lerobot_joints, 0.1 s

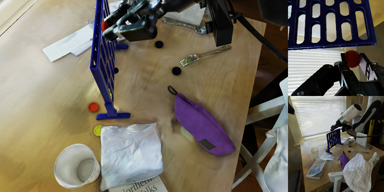R joints 52 36 -41 -116 -19 198 46, 738 230 285, 79 9 -60, -9 100 4, 29. Camera 657 484 531, 4 -45 -89, -100 -9 0
{"j1.pos": 52.5, "j2.pos": 36.5, "j3.pos": -41.2, "j4.pos": -116.2, "j5.pos": -18.6, "j6.pos": 198.4, "j7.pos": 45.7, "grip.pos": 33}

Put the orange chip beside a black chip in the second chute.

{"j1.pos": 50.7, "j2.pos": 40.0, "j3.pos": -40.9, "j4.pos": -113.7, "j5.pos": -19.9, "j6.pos": 201.3, "j7.pos": 45.1, "grip.pos": 0}
